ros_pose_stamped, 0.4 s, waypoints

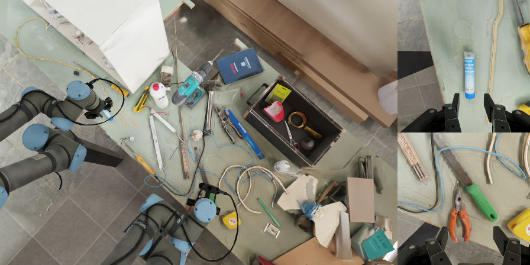R 266 -413 105, 0 -1 -100, 42 -91 1, 74. L 264 230 74, 0 0 -100, 98 -18 0, 42. Camera 324 -338 1374, 13 12 -98, 68 -74 0
right_pose: {position: {x: 0.2658, y: -0.4135, z: 0.1051}, orientation: {x: 0.977, y: 0.215, z: -0.002, w: 0.003}}
right_gripper: {position: 0.0740}
left_pose: {position: {x: 0.2637, y: 0.2299, z: 0.0742}, orientation: {x: -0.767, y: -0.642, z: 0.002, w: 0.001}}
left_gripper: {position: 0.0423}

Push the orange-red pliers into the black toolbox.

right_pose: {position: {x: 0.2284, y: -0.4061, z: 0.0668}, orientation: {x: 0.978, y: 0.209, z: -0.001, w: 0.002}}
right_gripper: {position: 0.0744}
left_pose: {position: {x: 0.2632, y: 0.2294, z: 0.0739}, orientation: {x: -0.767, y: -0.642, z: 0.003, w: 0.001}}
left_gripper: {position: 0.0421}
